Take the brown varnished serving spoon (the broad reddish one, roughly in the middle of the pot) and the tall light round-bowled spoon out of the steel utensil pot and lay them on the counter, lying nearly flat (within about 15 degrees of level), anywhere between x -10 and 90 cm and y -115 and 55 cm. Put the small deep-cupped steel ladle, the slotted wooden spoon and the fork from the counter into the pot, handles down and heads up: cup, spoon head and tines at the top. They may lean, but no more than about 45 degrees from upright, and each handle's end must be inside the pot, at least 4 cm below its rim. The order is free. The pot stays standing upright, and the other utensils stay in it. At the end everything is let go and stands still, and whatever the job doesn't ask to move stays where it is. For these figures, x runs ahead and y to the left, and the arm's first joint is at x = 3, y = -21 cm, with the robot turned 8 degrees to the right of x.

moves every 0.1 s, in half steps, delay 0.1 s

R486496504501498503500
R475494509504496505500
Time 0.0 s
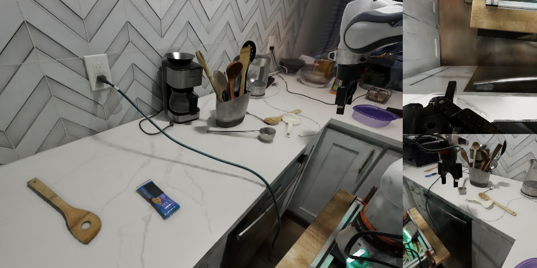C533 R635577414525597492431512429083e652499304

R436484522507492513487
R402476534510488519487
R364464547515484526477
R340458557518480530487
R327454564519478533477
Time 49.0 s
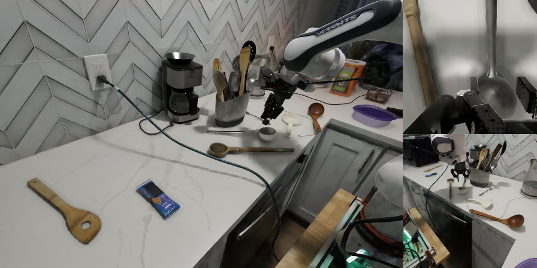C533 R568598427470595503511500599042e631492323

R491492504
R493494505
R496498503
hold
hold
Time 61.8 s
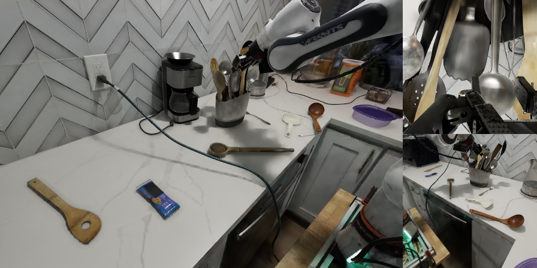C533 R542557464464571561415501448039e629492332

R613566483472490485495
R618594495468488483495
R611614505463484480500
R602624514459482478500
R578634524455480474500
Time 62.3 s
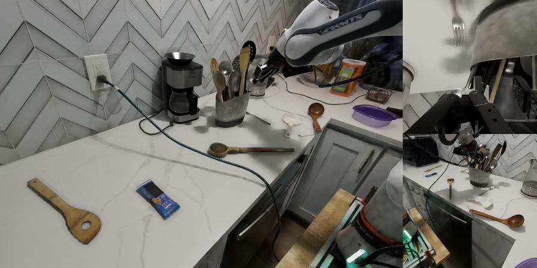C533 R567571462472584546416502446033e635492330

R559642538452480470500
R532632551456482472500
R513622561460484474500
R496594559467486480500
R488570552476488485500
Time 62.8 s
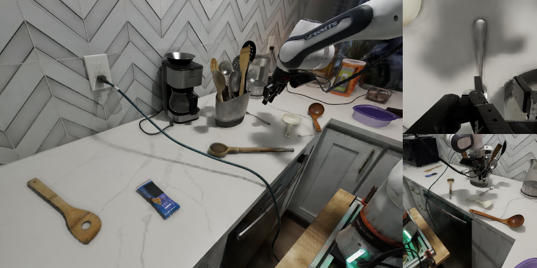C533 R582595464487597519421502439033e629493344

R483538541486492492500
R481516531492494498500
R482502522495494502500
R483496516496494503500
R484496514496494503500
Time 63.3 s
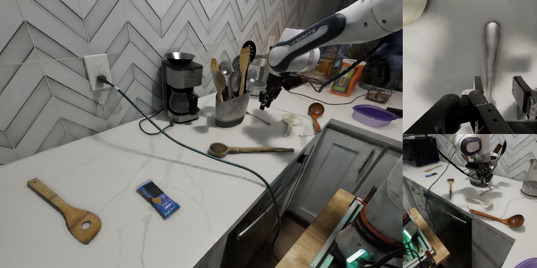C533 R582602468493599512422502437033e622496353

R484498512496494503500
R485502510496496503500
R488504510
R493504505
R498502504
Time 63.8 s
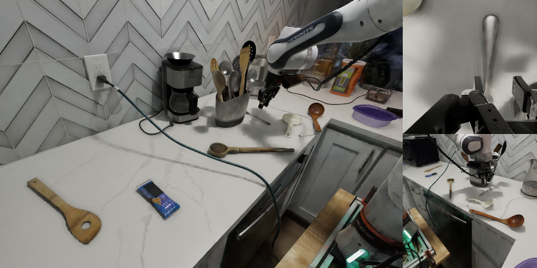C533 R580601470491599511423500436033e621496355

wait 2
R502498496
R500498496
R500498496
R500498496
R500498496
R500498496
R500498496
R500498496
R500498496
R500498496
R500498496
R500500496
R500500496
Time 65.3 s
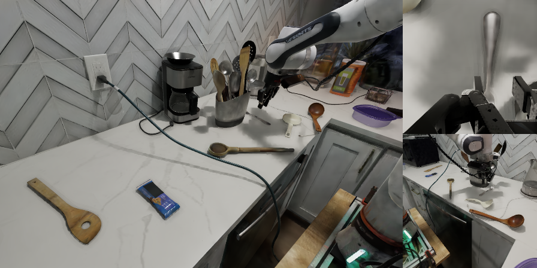C533 R580601470492599510424500436033e620496356

R500502496
R500502496
hold
hold
hold
hold
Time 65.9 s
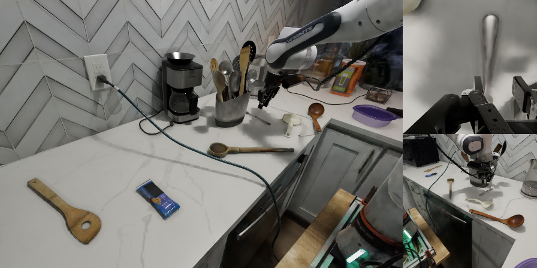C533 R580602470491599510424500435033e620496355

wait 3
R500508504
R498516508
R496538512502498501500
R492558519
R490576522
R490588527501494498500
R493582526
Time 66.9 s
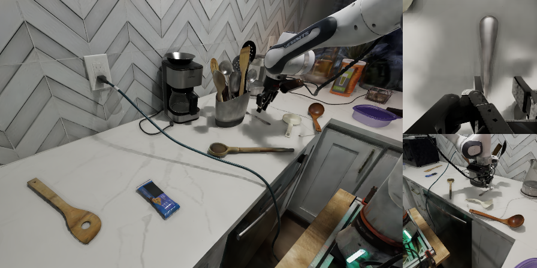C533 R579608469491599510423499436033e619497357

R495574527
R496554525
R498538521
R499522520
R500514521
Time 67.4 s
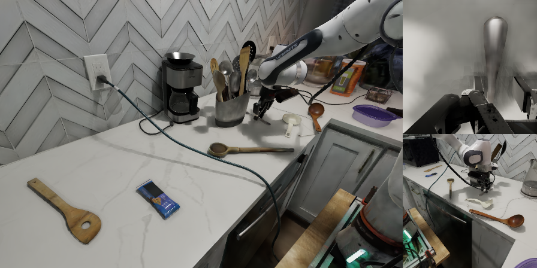C533 R578618470492599509424500435033e615500362

R501510519
R501510519
R500508518502498501466
R500508518502498501466
R500508516502498501470
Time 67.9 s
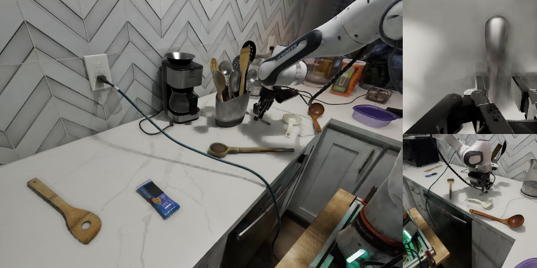C533 R578618471491599510424500435025e615500362

R499508515502498501479
R499508511500498500489
R499508506500500500489
R498508504498500499489
R500508500
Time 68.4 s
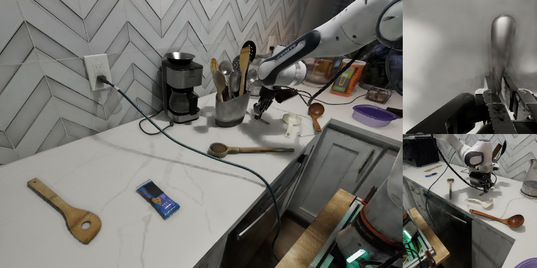C533 R578618473490599511425500434011e615501363

R501508498
R502508496
R501508494
R501508494
R503502495
R503498495
R513488500498506499490
R526476507498512499490
R542470518498528499490
R556466527498542499490
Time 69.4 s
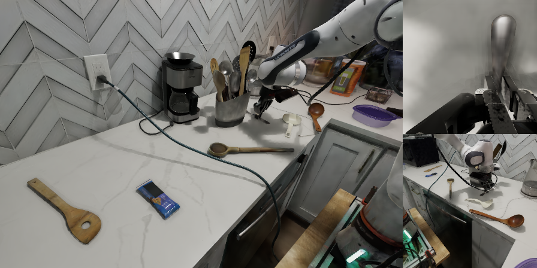C533 R579618475490599511423500436011e615501364

R559468529498558499490
R559474529497568496490
R553482524497574496490
R548488521497578496490
R541492517498574495490
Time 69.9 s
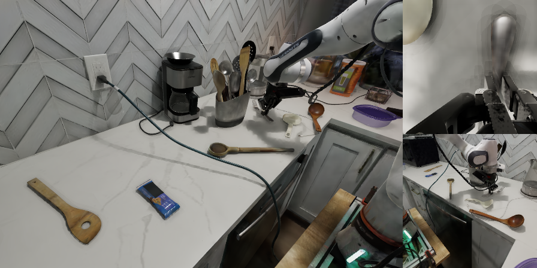C533 R589616480493599514406498467011e615501366

R535496514498568495490
R527498510498552495490
R521500507498540495490
R516498504499526493490
R513500500499516493490
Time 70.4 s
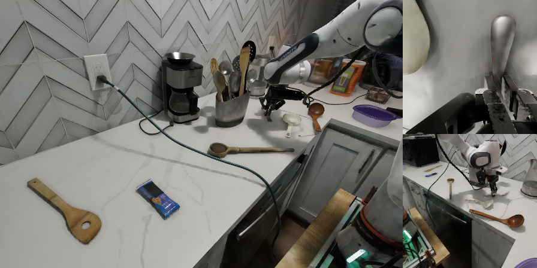C533 R593618483497599514400497501011e614503368

R512500495499510493490
R512500495499508493490
R511500492498506492536
R511500492498506492536
R511500492498504492535
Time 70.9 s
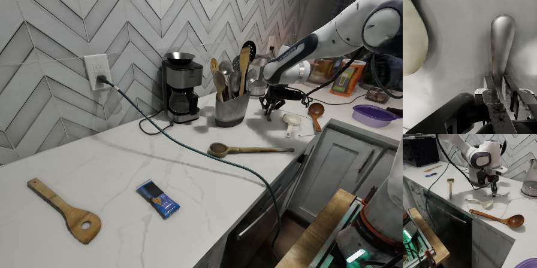C533 R593618484498599515400497504016e613503368

R514500491498504492525
R514498494498504495517
R514496494498504495508
R510494494
R504494493
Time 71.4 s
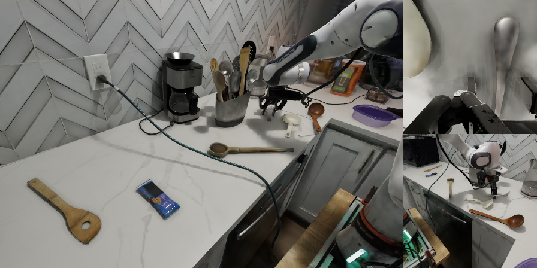C533 R594619484501599514400500506047e613504368

R498494495
R498494495
R497494496
R497494496
R497494496
R497494496
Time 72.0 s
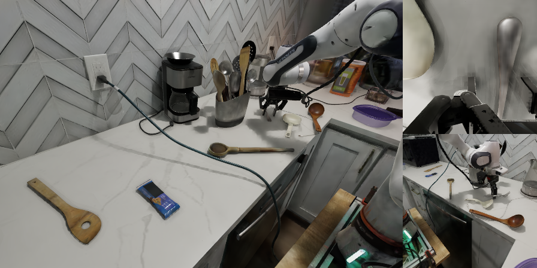C533 R595619483502599514400501507046e613503368

R497494496
R498494499
R498494499
R498496499
hold
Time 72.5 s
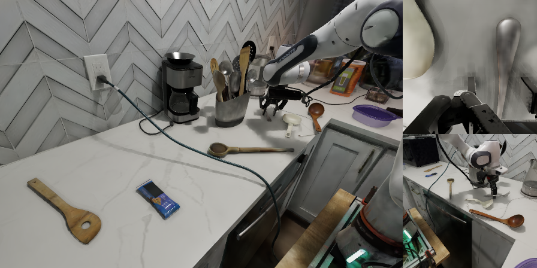C533 R595618483502599514400501507047e613503368

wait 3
R501496498
R500488500
R502474517495498504500
R504462531491498509500
R509446568484498514500
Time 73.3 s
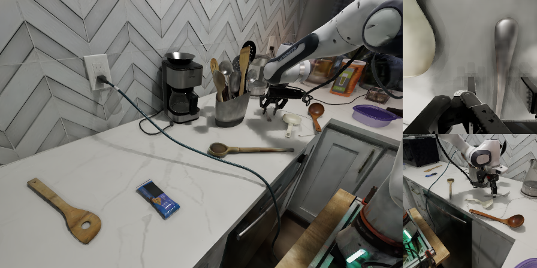C533 R595616483501599513400501507046e613503368

R511438599477498522500
R510442621472496523500
R508454634470494522500
R499478617474494518500
R491496602481494515500
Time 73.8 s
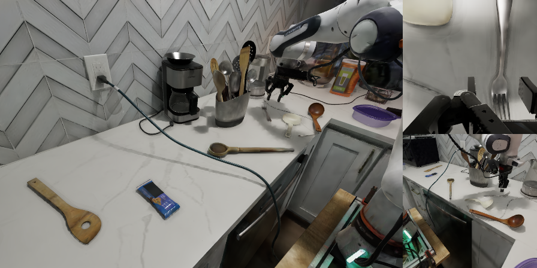C533 R600601494491600497401491509047e615508377

R483514575488494510500
R478518554494494508500
R477518540499494506500
R478516529501494507500
R481514524501496507500
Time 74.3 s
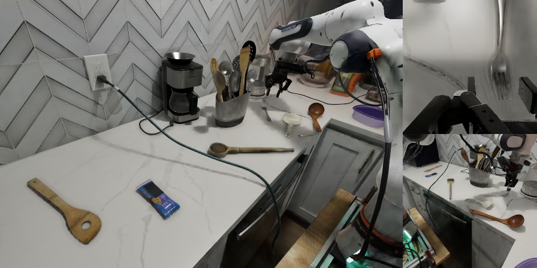C533 R600600502489599491401490508046e615518389

R485514519500496509500
R490512519499496506500
R494510515
R497504510
R497500505
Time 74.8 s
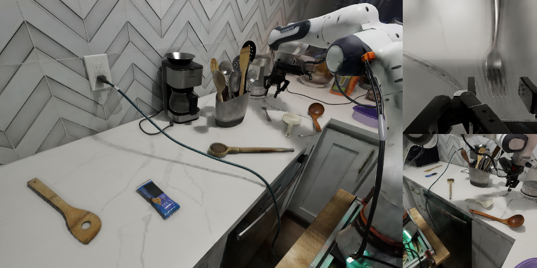C533 R599602505486598490401486506046e615521391

R497496501
R497496496
R500496496
R500498496
R501500494
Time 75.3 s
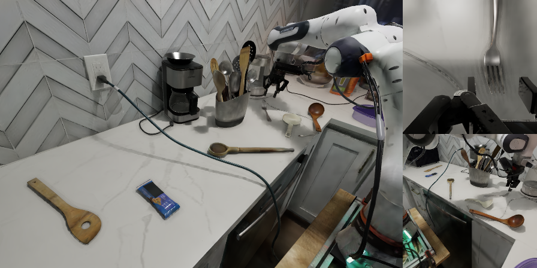C533 R598602506486598490401486506046e615522392

R500500496
R500500496
R500500496
R500500496
R500500496
R500500496
R500500496
R500500496
R500498496
R500498496
R500498496
R500498496
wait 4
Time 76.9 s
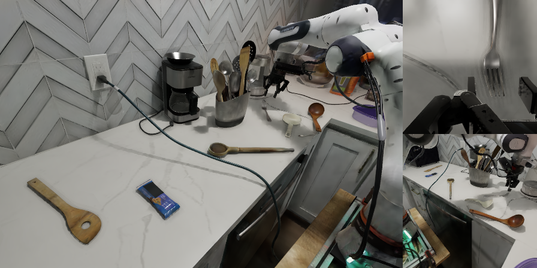C533 R598602504485598489401486506046e615522392

R502502505
R502500505
R502500505
R499508506
R495516504
R489536503
R483556502
R481572501
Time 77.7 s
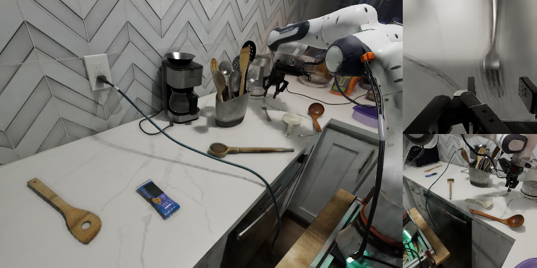C533 R597604504485598490401486506046e614522392

R481582501
R486576501
R489566503
R493548505
R494532506
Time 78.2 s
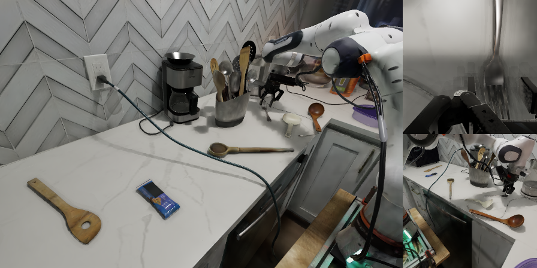C533 R595616503486599489401487506046e612523392

R495518509
R497512510
R497508510
R497508510
R497508510501500503460
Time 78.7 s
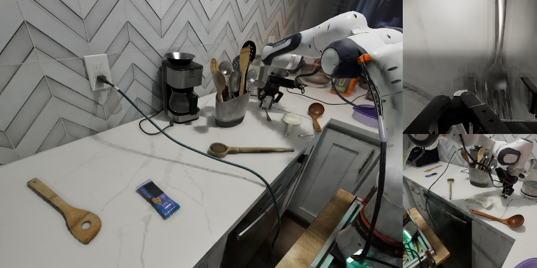C533 R595618503487599490401487506046e612523392

R497508510501500503460
R497508510501500503460
R498508508502500501466
R499508506500500500474
R501508507500500500474
